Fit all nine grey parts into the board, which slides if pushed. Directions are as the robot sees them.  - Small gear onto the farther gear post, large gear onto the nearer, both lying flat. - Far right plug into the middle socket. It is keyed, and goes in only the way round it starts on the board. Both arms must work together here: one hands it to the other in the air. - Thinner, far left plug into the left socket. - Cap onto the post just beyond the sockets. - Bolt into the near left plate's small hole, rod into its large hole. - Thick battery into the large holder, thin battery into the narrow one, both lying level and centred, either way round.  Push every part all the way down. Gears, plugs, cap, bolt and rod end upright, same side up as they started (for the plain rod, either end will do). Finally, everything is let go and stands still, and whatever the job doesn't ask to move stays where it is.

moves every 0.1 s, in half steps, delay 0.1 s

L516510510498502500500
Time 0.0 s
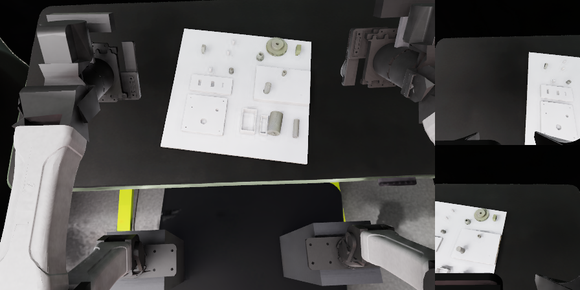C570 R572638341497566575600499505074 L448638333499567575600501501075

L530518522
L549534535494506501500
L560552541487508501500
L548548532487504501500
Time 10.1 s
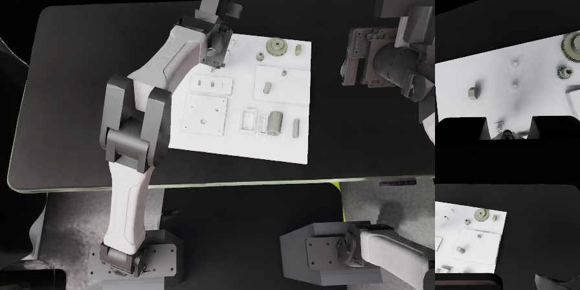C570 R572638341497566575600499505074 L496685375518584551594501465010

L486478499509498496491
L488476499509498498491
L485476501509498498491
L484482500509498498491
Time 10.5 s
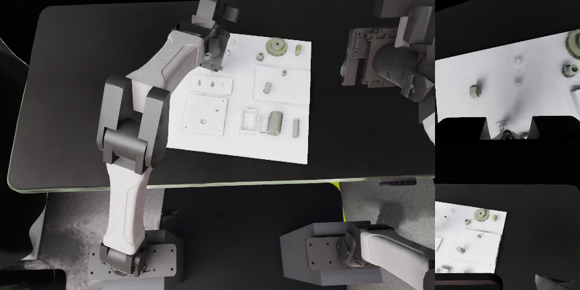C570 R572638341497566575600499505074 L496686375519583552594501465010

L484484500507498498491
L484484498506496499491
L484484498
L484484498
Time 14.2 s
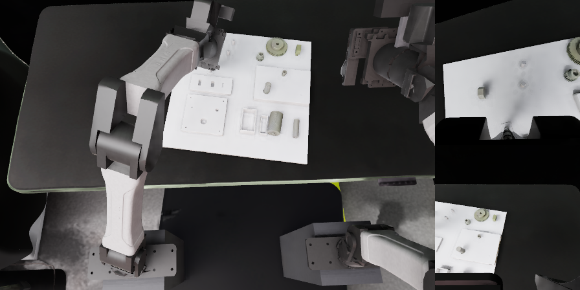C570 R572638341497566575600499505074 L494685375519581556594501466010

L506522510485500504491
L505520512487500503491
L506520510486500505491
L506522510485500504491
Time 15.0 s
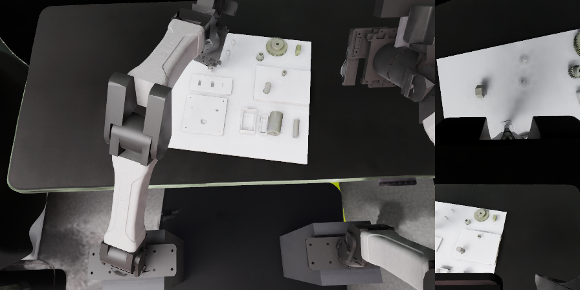C570 R572638341497566575600499505074 L494685376515588544594501466010

L504524507494500501491
L503524503494500501491
L503524503494500501491
L503524503
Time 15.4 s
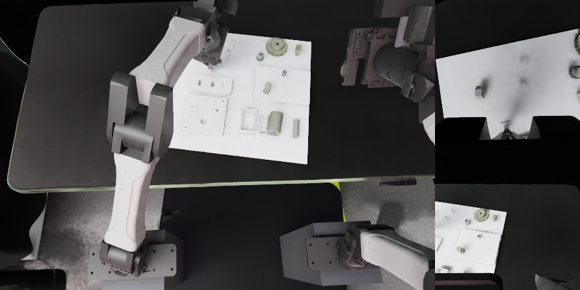C570 R572638341497566575600499505074 L494686376515589544594501466010

L502522500
L502514499
L502504499
hold
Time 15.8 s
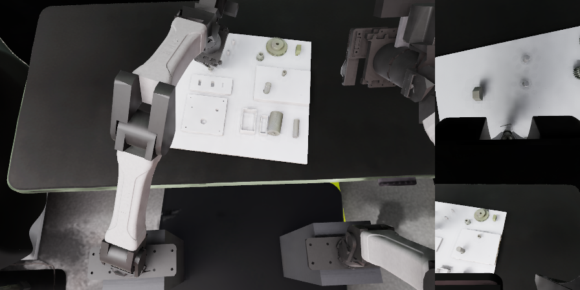C570 R572638341497566575600499505074 L494688377514590542594501466010

hold
L502500500500500500521
L502498500500500500521
L502496500502500500519
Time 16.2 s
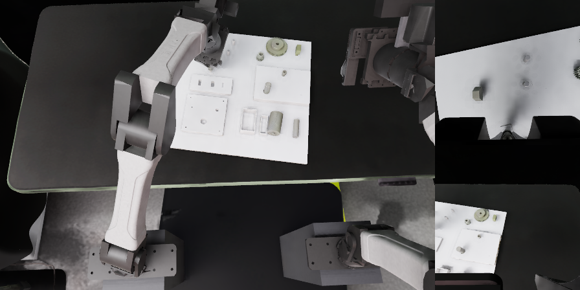C570 R572638341497566575600499505074 L494688376514590542594501466032

L502496500
L502484499
L501470496
L496448499504498499500
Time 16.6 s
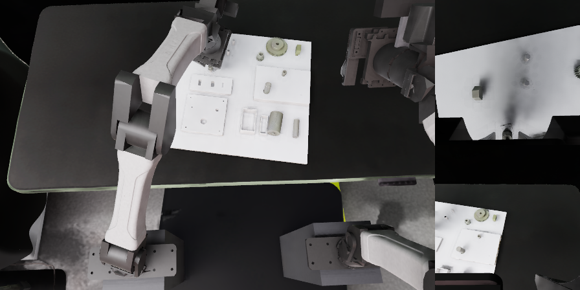C570 R572638341497566575600499505074 L494689376513590541594501466031

L492424506509494498500
L489420528520486495500
L484428541526480494500
L481438537524480495500
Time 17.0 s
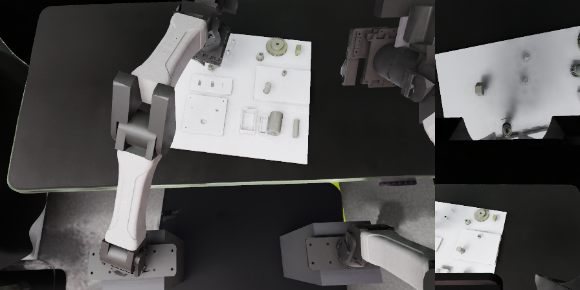C570 R572638341497566575600499505074 L494685377513590542595500470031

L476442533521480497500
L476442533521480497500
L477444534523482497500
L482446524519486496500
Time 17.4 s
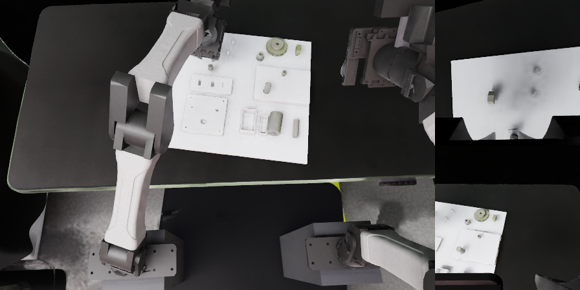C570 R572638341497566575600499505074 L492684382510587549598501478031

L483452519515488497500
L484458515513490499500
L485460521515490499500
L486464523515492499500
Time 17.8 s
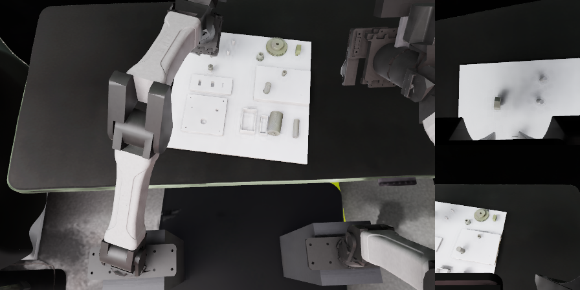C570 R572638341497566575600499505074 L491683383509585551598500482031

L486466525515492499500
L487468521513494499500
L489468518513494499500
L490470514510496500500
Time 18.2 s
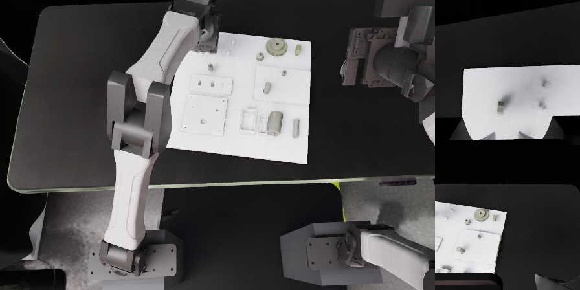C570 R572638341497566575600499505074 L490682385508584554599500484031

L491472510508496500500
L491472510508496500500
L491472510508496500500
L494472509508498500500
